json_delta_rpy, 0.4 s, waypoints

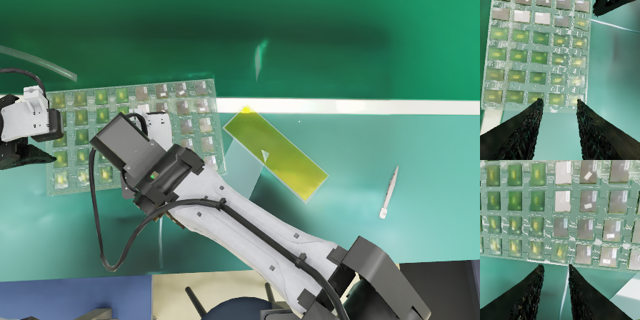R 290 70 55, 31 19 -93, 15 -98 -15, 32. L 325 236 80, -1 -50 -87, -98 -15 9, 43. Camera 131 -2 712, 26 -13 -96, -4 -99 12

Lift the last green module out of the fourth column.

{"right": {"position": {"x": 12.1, "y": 1.5, "z": -16.0}, "rotation": {"roll": -6.1, "pitch": -1.8, "yaw": -2.3}, "grip": 0.33}, "left": {"position": {"x": -6.1, "y": -1.8, "z": 8.0}, "rotation": {"roll": -4.5, "pitch": -1.2, "yaw": -2.5}, "grip": 0.47}}
